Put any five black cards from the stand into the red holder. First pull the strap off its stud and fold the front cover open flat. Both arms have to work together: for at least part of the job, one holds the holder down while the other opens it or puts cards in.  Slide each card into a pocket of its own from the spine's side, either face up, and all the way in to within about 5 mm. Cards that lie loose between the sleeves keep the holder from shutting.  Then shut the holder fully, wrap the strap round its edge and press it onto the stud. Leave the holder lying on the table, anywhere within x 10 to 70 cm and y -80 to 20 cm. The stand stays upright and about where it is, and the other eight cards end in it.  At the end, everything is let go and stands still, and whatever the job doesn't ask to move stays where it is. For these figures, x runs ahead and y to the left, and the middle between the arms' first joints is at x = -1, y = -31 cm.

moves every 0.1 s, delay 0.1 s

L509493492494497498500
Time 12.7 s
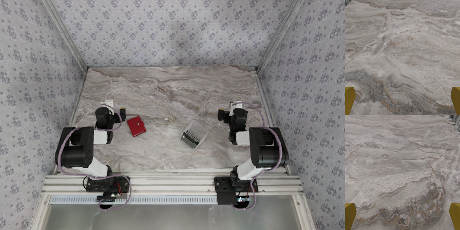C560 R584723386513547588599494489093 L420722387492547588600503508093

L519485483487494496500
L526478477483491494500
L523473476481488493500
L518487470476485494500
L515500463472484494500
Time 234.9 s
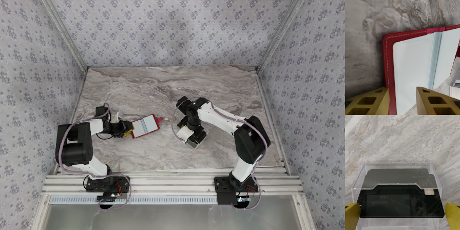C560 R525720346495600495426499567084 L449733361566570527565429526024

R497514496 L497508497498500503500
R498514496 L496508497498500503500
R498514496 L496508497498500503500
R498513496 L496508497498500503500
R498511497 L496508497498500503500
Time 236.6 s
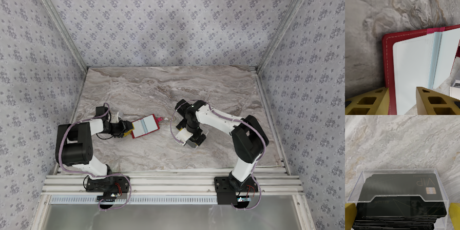C560 R525724345495600495427500568092 L449733361566570527565429526024

L496508497498500503500
L496508497498500503500
L496508497498500503500
L497508497498500503500
L497508497498500503500
L496508497498500503500
L496508497498500503500
L496508497498500503500
L497508497498500503500
L497508497498500503500
L496508497498500503500
L496508497498500503500
L496508497498500503500
L497508497498500503500
L497508497498500503500
R499499500 L496508497498500503500
L496508497498500503500
L496508497498500503500
R499499501500499500500 L497508497498500503500
L497508497498500503500
L496508497498500503500
L496508497498500503500
L496508497498500503500
L496508497498500503500
L497508497498500503500
L497508497498500503500
L496508497498500503500
L496508497498500503500
L496508497498500503500
L497508497498500503500
L497508497498500503500
L496508497498500503500
L496508497498500503500
L496508497498500503500
L496508497498500503500
R499500500 L497508497498500503500
L497508497498500503500
L496508497498500503500
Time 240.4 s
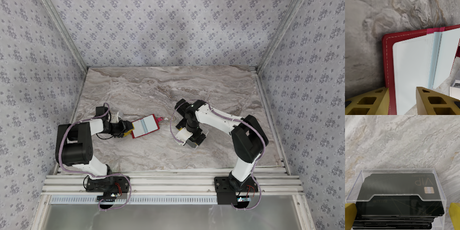C560 R524724346495600495426500567092 L449733361566570527565429526024

L496508497498500503500
L496508497498500503500
L497508497498500503500
L497508497498500503500
L496508497498500503500
L496508497498500503500
L496508497498500503500
L496508497498500503500
L497508497498500503500
L497508497498500503500
L496508497498500503500
L496508497498500503500
L496508497498500503500
L497508497498500503500
L497508497498500503500
L496508497498500503500
L496508497498500503500
L496508497498500503500
R500500500500500500495 L496508497498500503500
R500500500500500500495 L497508497498500503500
R500500500500500500495 L497508497498500503500
R500500500500500500495 L496508497498500503500
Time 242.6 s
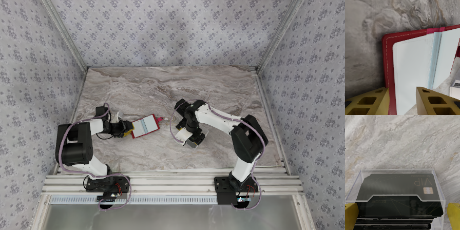C560 R524724346495600495426500567088 L449733361566570527565429526024

R500500500500500500495 L496508497498500503500
R499500500500500500495 L496508497498500503500
L496508497498500503500
L497508497498500503500
L497508497498500503500
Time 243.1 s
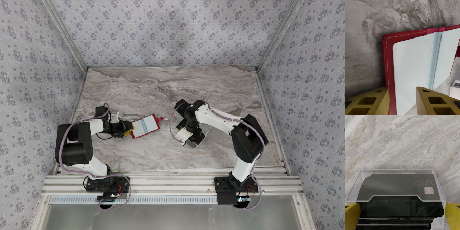C560 R524724345495600494426500567084 L449733361566570527565429526024

R500500500500500500508 L496508497498500503500
L496508497498500503500
L496508497498500503500
L497508497498500503500
L496508497498500503500
L496508497498500503500
L496508497498500503500
L497508497498500503500
L496508497498500503500
L496508497498500503500
L496508497498500503500
L497508497498500503500
L497508497498500503500
L496508497498500503500
L496508497498500503500
R501498500 L496508497498500503500
R501497501 L496508497498500503500
R503493501 L496508497498500503500
R505490502 L497508497498500503500
R506487504 L497508497498500503500
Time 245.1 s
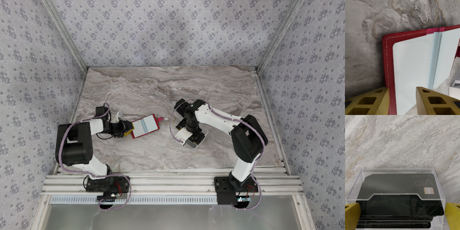C560 R524723345496600494426501567084 L449733361566570527565429526024

R507483505 L496508497498500503500
R507486504 L496508497498500503500
R506490503 L496508497498500503500
R505494501 L496508497498500503500
R504494501 L496508497498500503500
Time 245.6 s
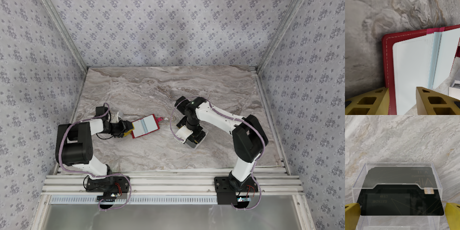C560 R525720346496600494426502567084 L449733361566570527565429526024

R504494502 L496508497498500503500
R504494502 L497508497498500503500
R503494502 L497508497498500503500
R502494502 L496508497498500503500
R501495501 L496508497498500503500
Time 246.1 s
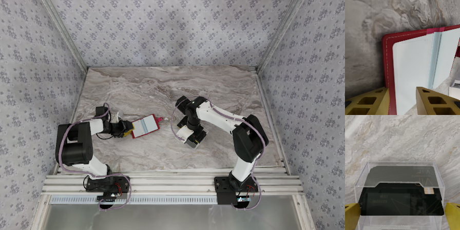C560 R526720346496600493426502567084 L449733361566570527565429526024

R500496501 L496508497498500503500
R499498500 L496508497498500503500
L496508497498500503500
L497508497498500503500
L497508497498500503500
R501496502 L496508497498500503500
R502491503 L496508497498500503500
R504485505 L496508497498500503500
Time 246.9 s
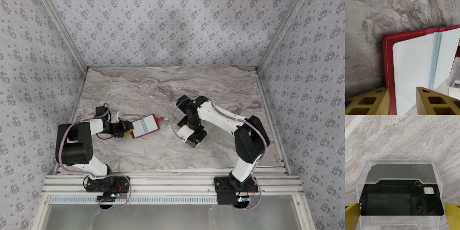C560 R526718347495600494426500567084 L449733361566570527565429526024

R507482506 L496508497498500503500
R509478507 L496508497498500503500
R510474509 L497508497498500503500
R497474511496502503500 L497508497498500503500
R484478511493505506500 L496508497498500503500
